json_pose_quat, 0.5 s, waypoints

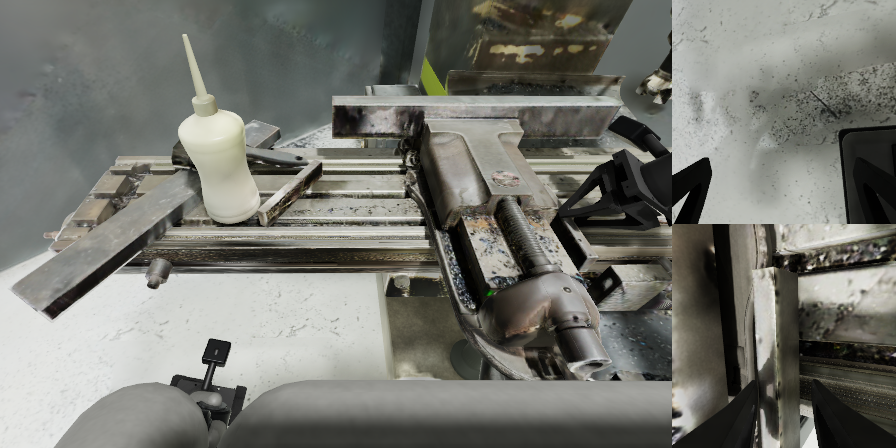R 397 -279 33, 28 48 -83, -2 -87 -50, 34. L 279 308 -360, 47 16 -87, -9 -97 -23, 89. Base. Camera 63 61 362, 69 0 -72, 0 -100 1
{"right": {"position": [0.397, -0.279, 0.033], "rotation": [0.256, -0.956, 0.045, -0.134], "gripper": 0.034}, "left": {"position": [0.279, 0.308, -0.360], "rotation": [0.102, -0.964, 0.074, -0.235], "gripper": 0.089}, "base": [0.000, 0.000, 0.000]}

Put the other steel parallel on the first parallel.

{"right": {"position": [0.398, -0.273, 0.034], "rotation": [0.262, -0.955, 0.044, -0.133], "gripper": 0.000}, "left": {"rotation": [0.102, -0.964, 0.074, -0.234]}, "base": [0.000, 0.000, 0.001]}
